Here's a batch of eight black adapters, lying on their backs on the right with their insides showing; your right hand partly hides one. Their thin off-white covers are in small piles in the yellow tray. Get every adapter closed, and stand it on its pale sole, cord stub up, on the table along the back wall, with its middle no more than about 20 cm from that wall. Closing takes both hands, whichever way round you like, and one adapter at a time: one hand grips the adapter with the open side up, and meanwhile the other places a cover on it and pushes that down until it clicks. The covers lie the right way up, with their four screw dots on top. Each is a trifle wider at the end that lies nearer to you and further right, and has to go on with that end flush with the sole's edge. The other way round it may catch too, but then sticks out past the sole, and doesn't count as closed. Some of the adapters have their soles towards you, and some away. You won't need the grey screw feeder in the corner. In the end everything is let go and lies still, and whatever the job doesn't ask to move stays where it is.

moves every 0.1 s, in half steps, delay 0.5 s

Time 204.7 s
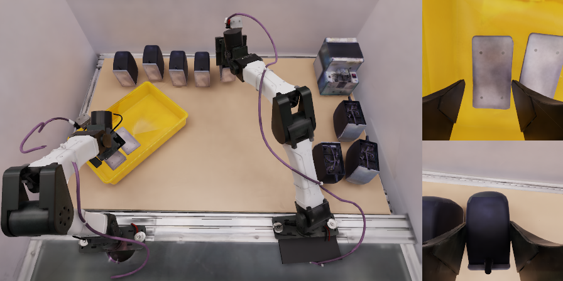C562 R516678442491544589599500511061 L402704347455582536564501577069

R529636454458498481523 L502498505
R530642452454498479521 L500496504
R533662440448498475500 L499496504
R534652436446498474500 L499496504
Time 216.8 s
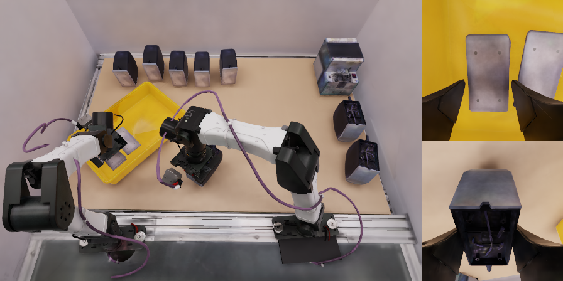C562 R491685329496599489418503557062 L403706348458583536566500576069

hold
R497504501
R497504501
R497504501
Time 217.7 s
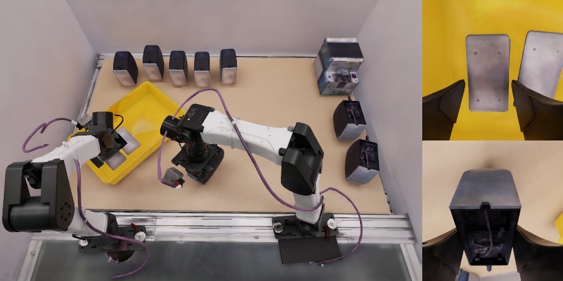C562 R492682329496599490418503557062 L403706348458583536566500576069

R506550496497500497490 L501500503500500500481
R508542497
R505532498
R506536496495500496490
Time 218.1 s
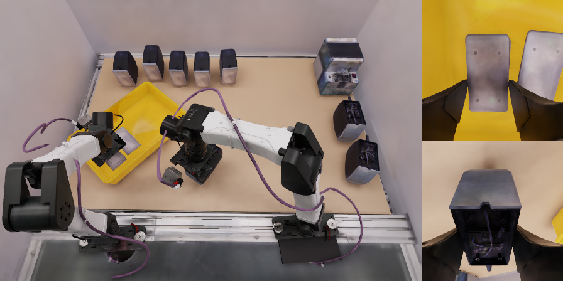C562 R491684330493599492418500557062 L403706348458583536566500576060

R510538491494500493490
R511540489492500493528
R513544488491500490528
R518544483489500489525
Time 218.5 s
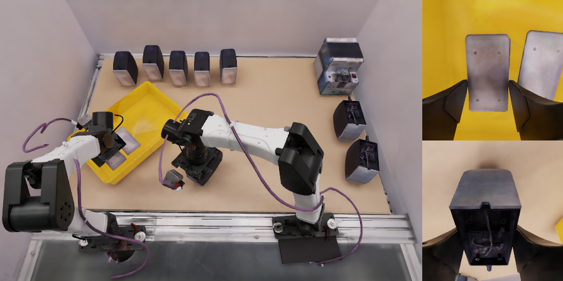C562 R491687329495599491418501557062 L403706348458583536566501576060

R520546478486498488500
R522528472476500490500
R527508466466500493500
R516466470459514505500
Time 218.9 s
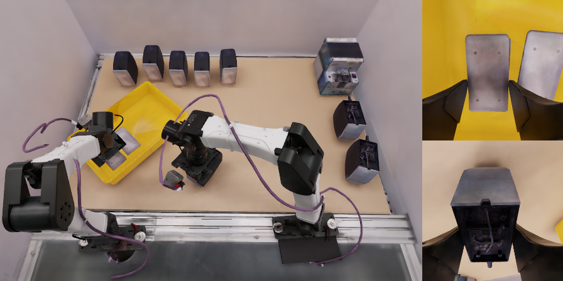C562 R491688330494600492418500557086 L403706348458583536566501576060

R503428482457526517500
R493430497467558523500 L499490502504500501490
R488452504474586522500 L499482504506500500490
R493492497478610513500 L496456499512498503490
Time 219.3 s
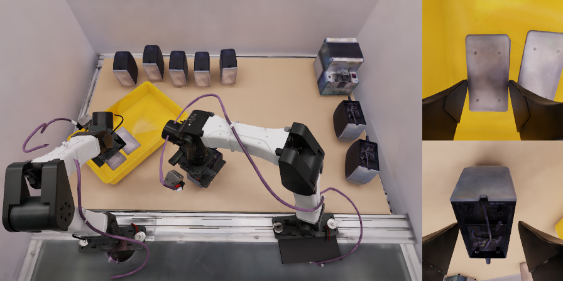C562 R492687328495599489418502556088 L403706348458583536566501576060

R485516500481626510500 L494432493515498506490
R488534502482634508500 L495396485511500511490
R493544506483638506500 L495376474502500516490
R496546509484640502500 L522372468494514515490
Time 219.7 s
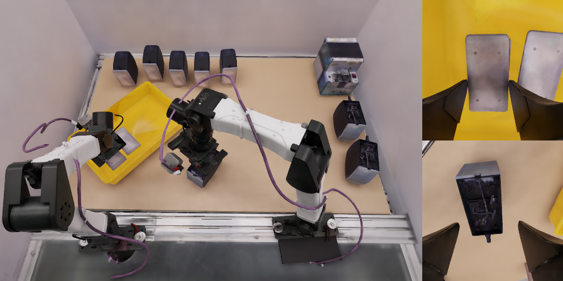C562 R492671331477596484430495571088 L403706348458583536566501576060

R499548508486640503500 L548382457487528512490
R502552505486638498500 L587414438484550507490
R509556499485638494500 L611436428486564503490
R516556504483638489500 L629454421487576501490
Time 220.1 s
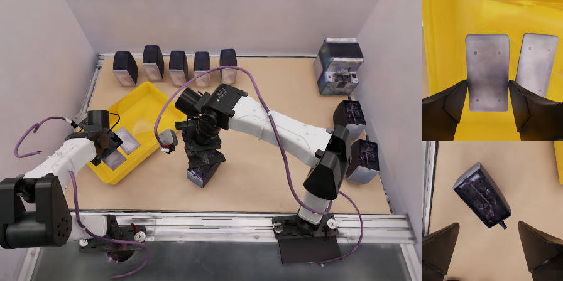C562 R493667331465594499480494598088 L403694347455579541565498576060

R521558506479638483500 L635458421488580497490
R523558512473638481500 L643462428491582496490
R519558516470638479500 L647464434495582496490
R516564519464638481500 L655472435500584496490
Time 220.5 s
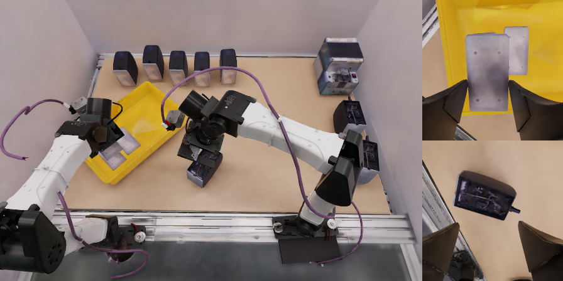C562 R495666331468593518541497591088 L414678344461578549579501561060

R521566523462638482500 L657478436502586494490
R517564526460636486500 L661484433505586493490
R512562524461634491500 L663486432505588493490
R507564525453620498500 L661488438506584491490
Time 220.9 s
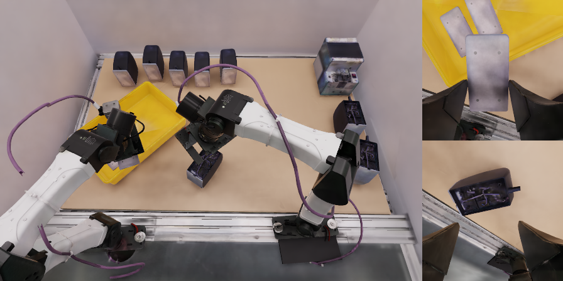C562 R497665331480595526581501558088 L434672335481579558596502529060

R506568524448606507500 L655490442504580491490
R513582538438574516500 L619490457503560493490
R519596549429546525500 L589490467503544493490
R519620544427524527500 L554488483503526493490
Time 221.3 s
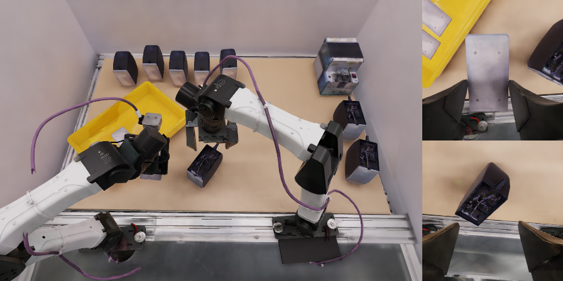C562 R499666336496598519600505492088 L460669322512579560598502478060

R514640534428508529500 L535488493501516492490
R501646509433498527500 L525488497501510492490
R494640489438494525500 L522488498499510491490
R494620478450496517500 L522488498499508491490
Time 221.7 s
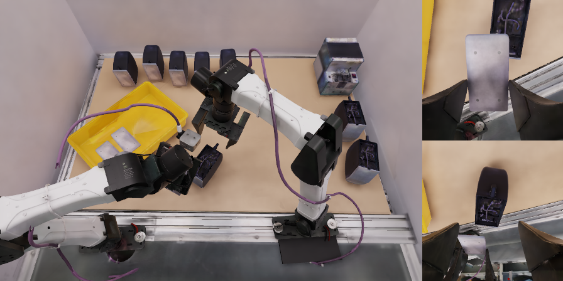C562 R501667342492600506588510454088 L476670315529579554587503450060

R499604476458498509500 L522488498499508491490
R503582477468500504500 L520490497500506494490
R505570483474502500500 L513494499500504496490
R506564481475502498500 L506498500
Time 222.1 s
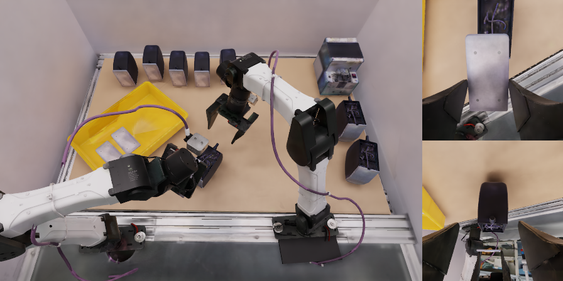C562 R507679351479596482581507442088 L479670314532579553584503445060

R504562480475502497500
R504562480475502497500
R504564480476502495500
R506558481478502495500
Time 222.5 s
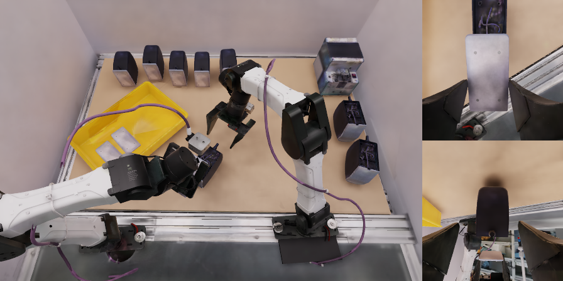C562 R506685350473592471583506444088 L481669314535578552582500443060

R505542487484502496500
R502520494492500499500
hold
hold
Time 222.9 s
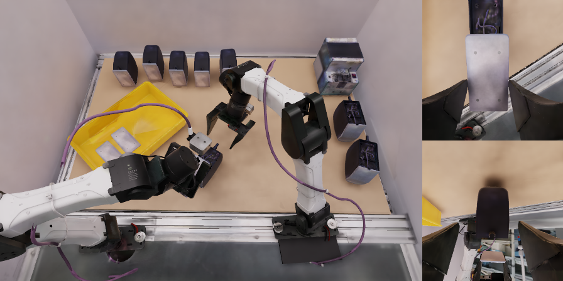C562 R505688349473591468583505444088 L482669314537578551582500442060

hold
R494498500499500502500 L509500510503502499490
R490498498499502504500 L520498519503504497490
R480502490496502505500 L536502545506504496490
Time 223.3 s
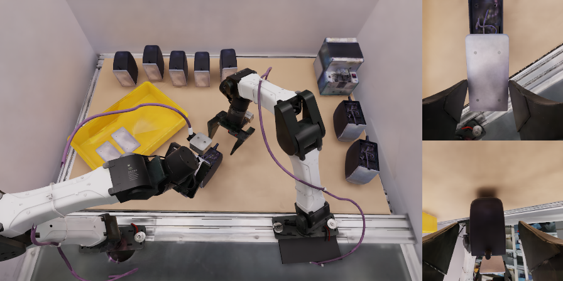C562 R506693348474589462582499443088 L482669314537578551582500442060

R474506485493502506500 L548504567507504494490
R470512477494502504500 L550510580507502494490
R471518471493502501500 L550516580506502496490
R473518465494502500492 L540516561504502495490
R474512468496502499492 L530518544503502497490
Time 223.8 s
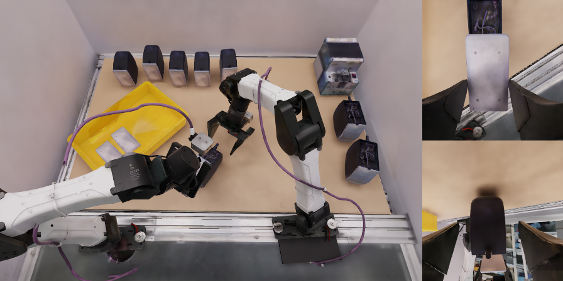C562 R505693348473588462582501443088 L484669315537578551581500441060

R482508475497502497492 L517512526
R487502480 L508510516501500498490
R490496487 L504504510
R494496489 L501504507
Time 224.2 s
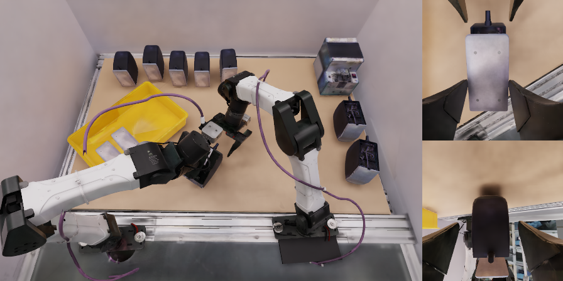C562 R503695345471587459582501443087 L490673327535578552581502442060

R493492491 L500502506
R494492493 L500500506
R495492491 L500500506
R495492491 L500500504
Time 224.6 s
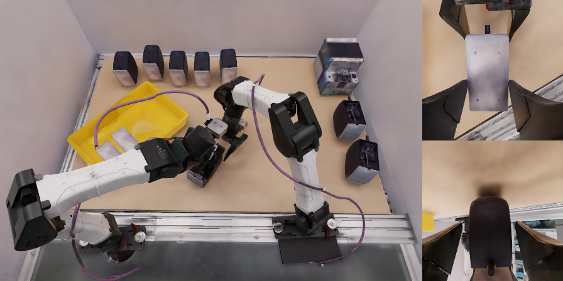C562 R501697342472586458583500444079 L492675329536577553581502442060

R495492491
R495490496
R497488501
R499488502
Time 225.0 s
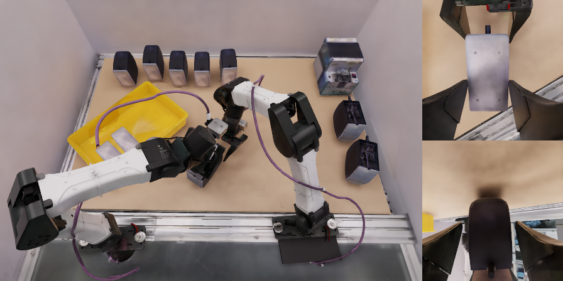C562 R501697342472586458583500444079 L492676329536577552581502442060

R499490502
R501494503
hold
hold
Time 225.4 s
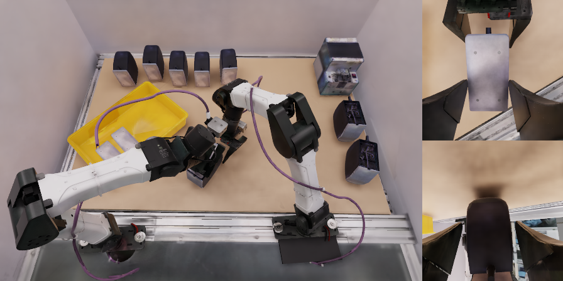C562 R500697341473586457582498443079 L492675330536577553581501442060

hold
hold
hold
hold
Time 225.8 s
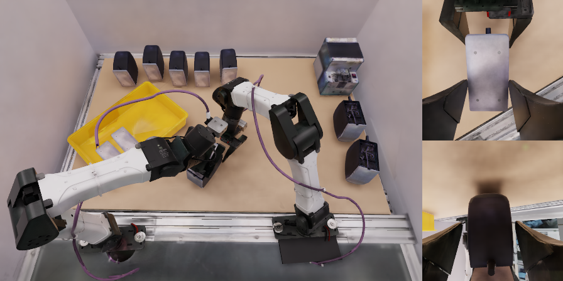C562 R500696341472587459582499443079 L492675330536577553581501442060

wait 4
R500502500500498500462
R500502500500500500462
R500502500500500500473
R500502500500500500481
R498502499500500500481
R498502499500500500481
hold
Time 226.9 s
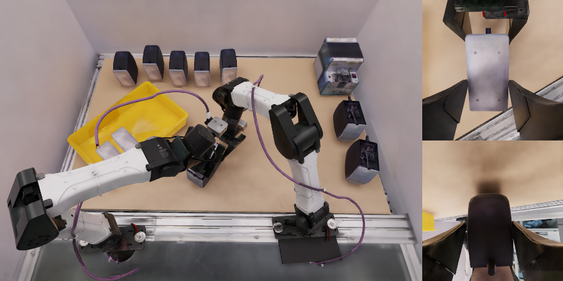C562 R500696341472587459582499443065 L492675330536577553581501442060

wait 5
L499504502
L499508502
L497512503
L497512501
L499510502502502501490
L503502503
L503498503
hold
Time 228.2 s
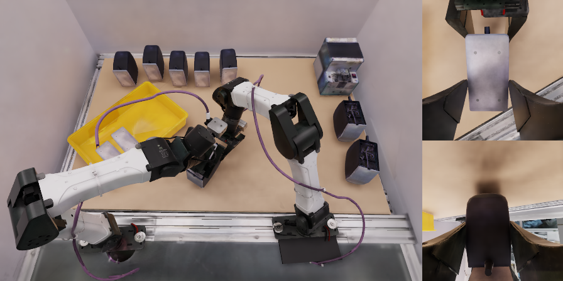C562 R500696341472587459582499443061 L492676330536577552581502442060

hold
L504498501
L506496502
L506496502
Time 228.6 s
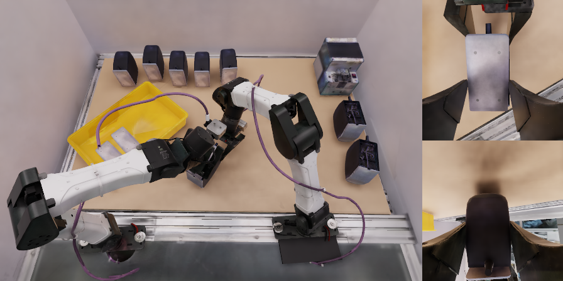C562 R500696341472587459582499443061 L491678330535578552581503442060

L506496502501500496490
L506496502
L506496502
L504496501
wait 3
L501500498
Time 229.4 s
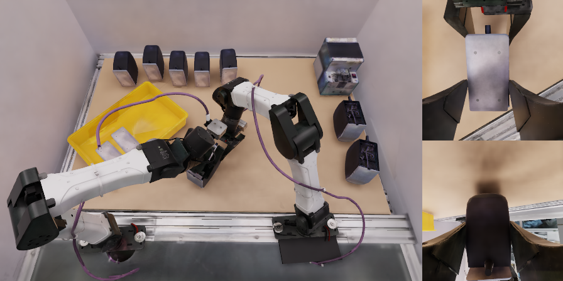C562 R500696341472587459582499443061 L492678330536577553581502441060

L501502498
L499508497
L499512497
L499514497
L499510502500498500490
L493514497499498504490
L488520493497498507490
L474538483490500515490
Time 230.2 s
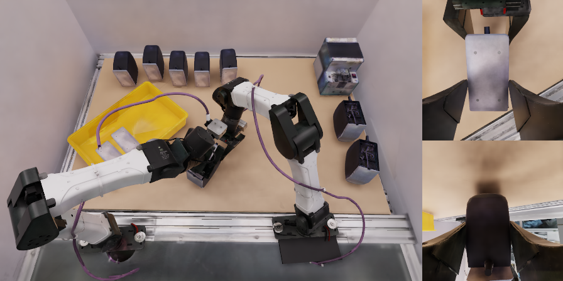C562 R500696341472587459582499443061 L492679330537577552581502441060

L462554472485500522490
L445572460477500532490
L430592448471502540490
L418608437463502548490
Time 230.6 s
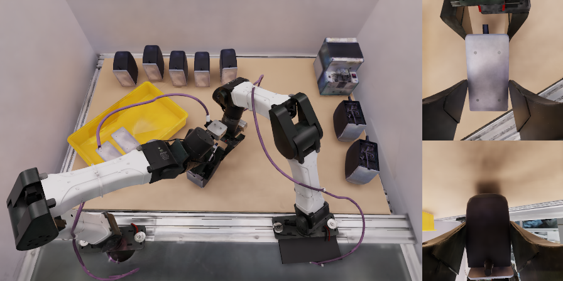C562 R500696341472586459582499443061 L492679330537577552581501441060

L405622430460502555490
L400626427458502556490
L395630423456504560490
L397624424457504558490
L398614422459506559490
L398616422459506559490
L398616422459506559490
L410600434465504550490
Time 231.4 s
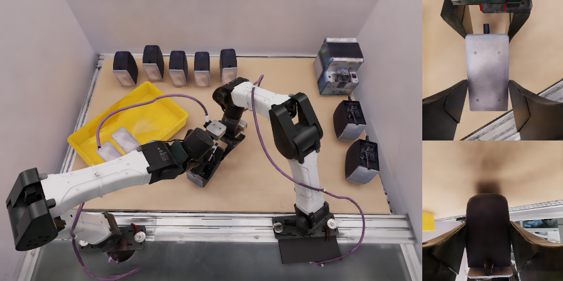C562 R500696341471586458582499442061 L491680330536577552581501442061

L424584443469504544490
L451550465482504529490
L477520487492502514490
L491506496499500508490
L502492505504500501490
L501494503
L501494503
L499494502501500503514
L499494502501500503509
L499494502501500503507
L499494502
L501494503
L501494503
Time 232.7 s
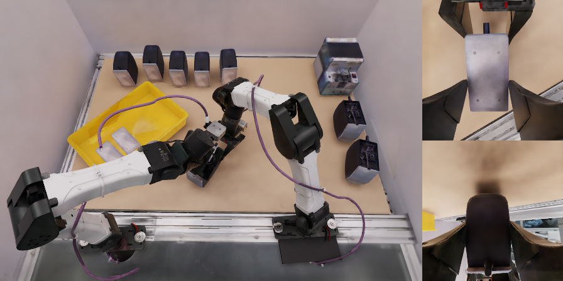C562 R500696341471586458582499442061 L491680330536577552581501442060

L501496503
hold
hold
hold
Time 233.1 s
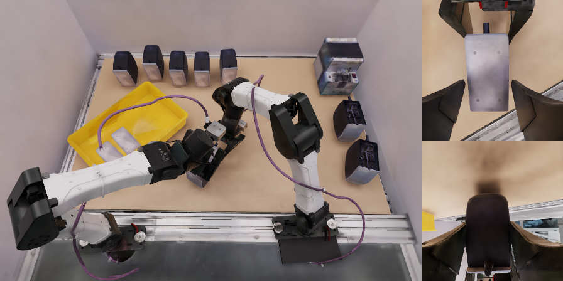C562 R500696341471586458582499442061 L491680330536577552581501442069

hold
hold
hold
L498498499
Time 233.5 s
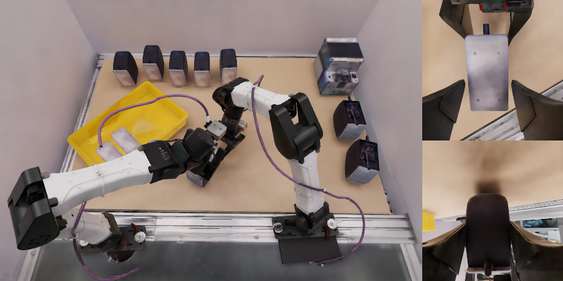C562 R500696341471586458582499442061 L491680330536577552581501442069

L497496497499500502500
L494490493499502504500
L489484491496504505500
R501468487499500497490 L464466492496504505500
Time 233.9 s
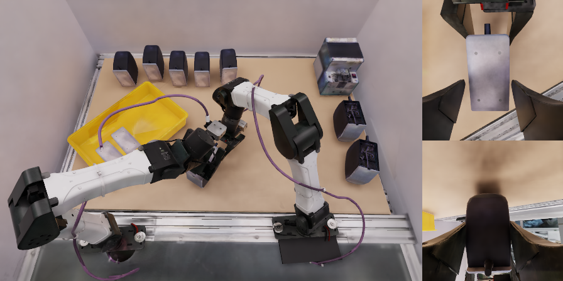C562 R500696341471586458582499442061 L491680330535577553582502442069

R502434475495502496490 L440452489494506504500
R514400486516498483490 L400440496496498500500
R529368497535494471490 L370430506498492495500
R553350534560488459490 L356450526500466494500
R576344569576484455490 L356484537498448495500
R586344593583486456490 L361530545493426497500
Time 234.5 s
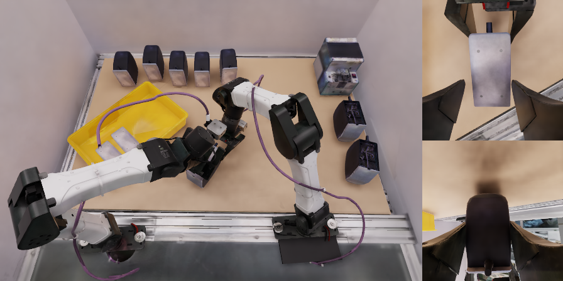C562 R500696341472586458582499442061 L489678330533579552581504441069

R592350604586486457490 L362562554487410499500
R587344604589482461490 L361574556486400497500
R581334608592480464490 L363572561489396496500
R574324616595478474490 L364574559490394494500
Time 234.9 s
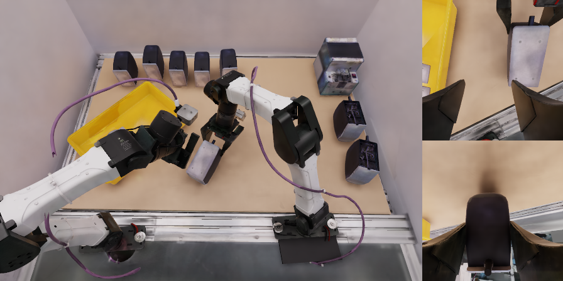C562 R501687347490598481586499449061 L468664336528575560589502455069

R563316627597474483490 L366572560493392491500
R568322648592468492490 L373566563497396490500
R575332668588464497490 L377560569503398488500
R598350686581466496490 L406554568509418489500
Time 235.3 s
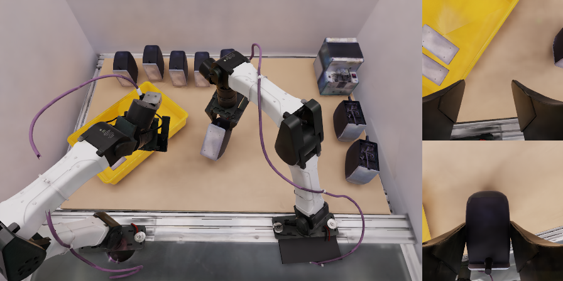C562 R510678364510598516589499454061 L450670344504578563600502492069

R611360696578466493490 L430552567515436491500
R605346700585464493490 L463562543514460493500
R588326704592460496490 L483570526510478496500
R558308704608462498490 L490564504505486498500
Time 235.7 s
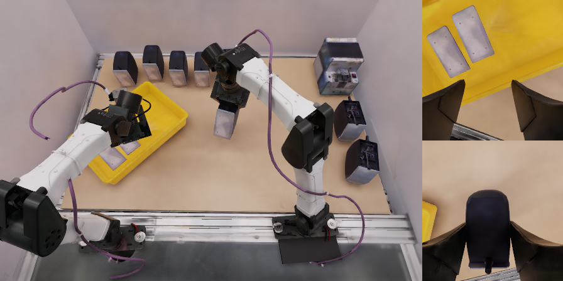C562 R516666379513588546595503469061 L429682353474582550591504542069

R536296704623464500490 L490562483498490499500
R510310679629468500490 L490544481498492499500
R494316655633470502490 L489528485498492499500
R484346621616476506490 L490520487500492500500
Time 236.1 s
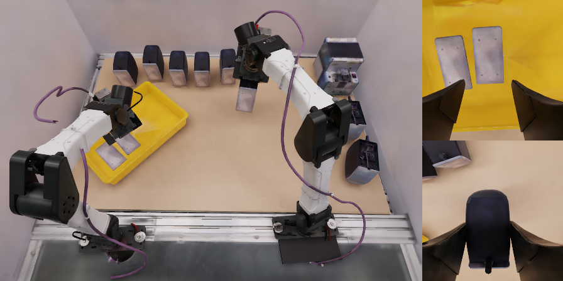C562 R536662406508575565599503485061 L419692362462582542575500566069

R482366603603482507490 L490518487500492500500
R487366585587488509490 L490518487498492499500
R496362569574496510490 L489518485498492499500
R502330559569500511490 L491516485497492501500
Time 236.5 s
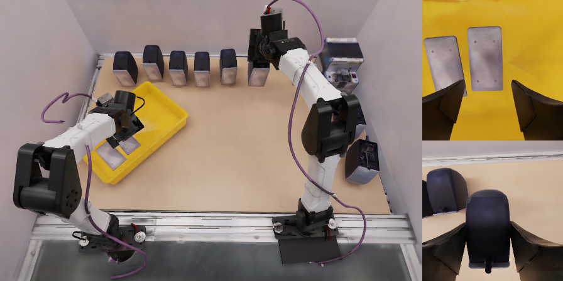C562 R543661425500557582600503499061 L419697361462583542574500567069

R506300554571502511490 L494512489
R505282556575502513490 L498504495
R505280556574502515490
R507284552572504514490
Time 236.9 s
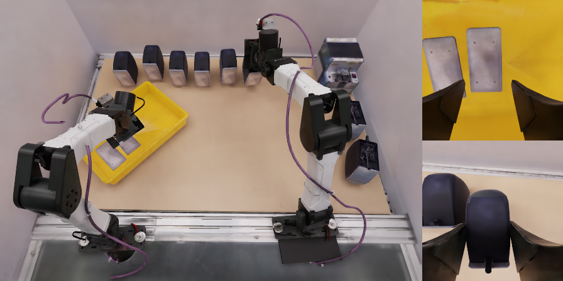C562 R540675432491548587599501510061 L418698361462583542574500568069

R508288551570504513490
R507294548568504514490
R504300545566502514490
R500308539561502514490
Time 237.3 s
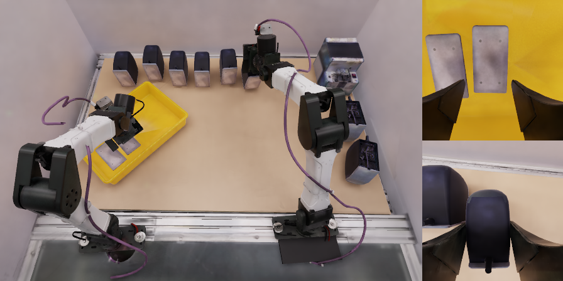C562 R540676432491548587599500511061 L417699360460583540571500570069

R495320533558502512490
R491344527551500512490
R491384522541500510490
R492434520527500507490
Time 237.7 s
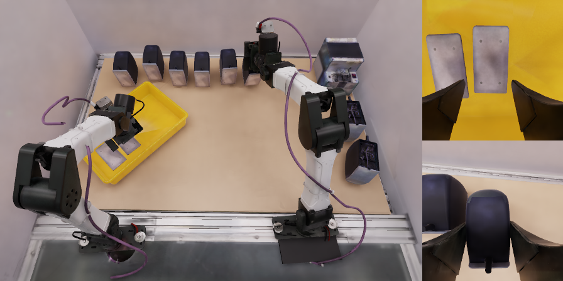C562 R541674434491544589599500510061 L417699360460583540571501570069

R493482519516500504490
R492512514
R494524510
R494524510
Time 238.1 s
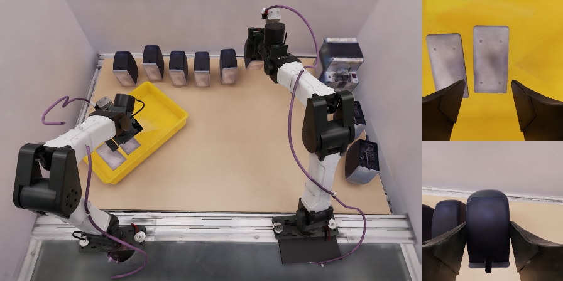C562 R541656437490529595600501510061 L417699360460583540571501570069

R496524509
R499548508490500498490 L499504508501504498500
R500574504478498495490 L498508516503504499500
R501602507463498491490 L494518526503506499500
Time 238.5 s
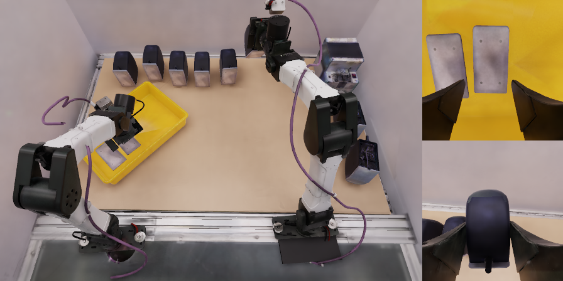C562 R541648438490520598600503509061 L417699360460583540571501570069

R503622508449498488490 L488526530503506499500
R502608516452498489490 L486530524503506499500
R503588520463498491490 L489528517
R504560517480498496490 L498520510501506496500
R504538517494498500490 L501512507500504496500
R506530511 L503506508500504496500
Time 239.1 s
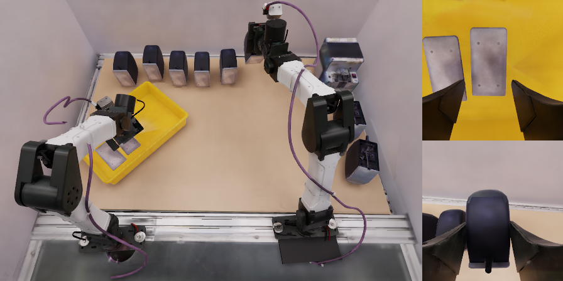C562 R541657439491529595600501509061 L417701361460582540572501570069

R505532509 L504502506500504496500
R504536506 L503500508500504496500
R504548501498498499490 L503500508502504494500
R507556494492498499490 L503500508502504494500
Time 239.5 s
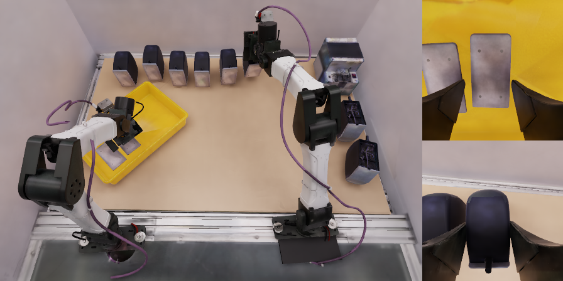C562 R541672442492546589600499509061 L415706362459582540572502569069

R508556490488498497490 L503498508502504494500
R510586476478498495490 L502500505
R511618461465496495490 L503500503
R514634454460496492523 L504498501
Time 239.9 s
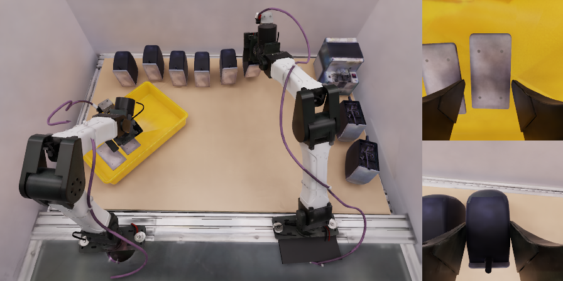C562 R541673443492543590600499509061 L415706362459582540572502569069

R515642448456496491523
R514640445454498490521
R513664430442496489500
R515658424442496489500
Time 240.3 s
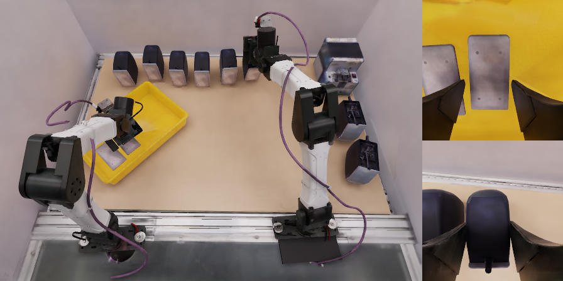C562 R541677442492546589600499509061 L415706363461583541573501569069

R514644422444498490500
R515610415448498490500
R515574409454498492500
R516530390460498492500
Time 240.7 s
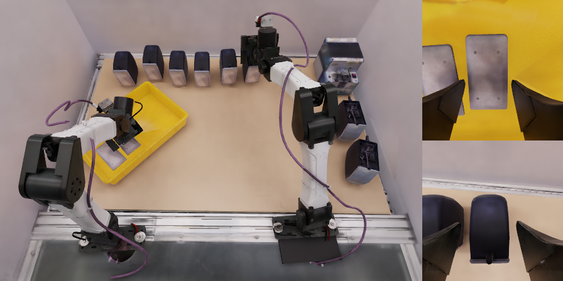C562 R541675444492541591600499509083 L415706363462583541573500568069

R516498375464498494500
R522498354460498492500
R529516343454496492500
R557578337434498488500
